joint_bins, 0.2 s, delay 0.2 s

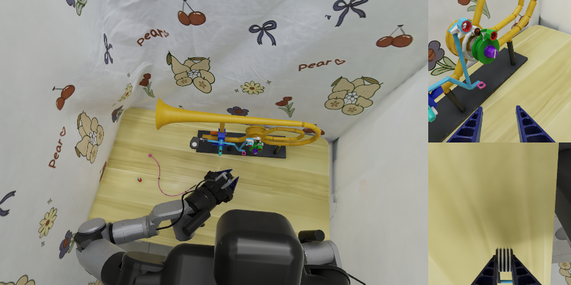R joints 25 -23 7 -136 -33 88 29, 144 -187 31, 8 23 -97, -96 27 -2, 15. L joints -26 49 -55 -132 -11 44 45, 383 -5 214, 71 -60 -36, -68 -71 -17, 35. Camera 20 56 1292, 41 2 -91, 7 -100 1

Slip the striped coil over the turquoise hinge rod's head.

128 128 127 124 127 132 130 0 128 128 128 128 128 128 128 85
